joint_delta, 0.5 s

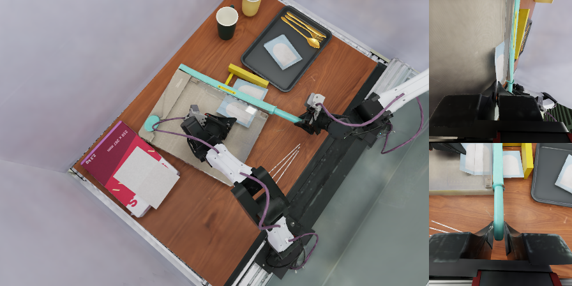R joints 67 72 31 -8 44 39, 205 -87 76, 82 16 -55, 19 -98 0, 22. L joints -12 123 78 -11 52 -41, 402 59 60, 16 -85 -51, 9 -50 86, 1. Camera 268 330 954, 14 -18 -97, -78 -62 0

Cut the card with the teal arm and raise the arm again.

R504536483533500518489 L500500500500500500499
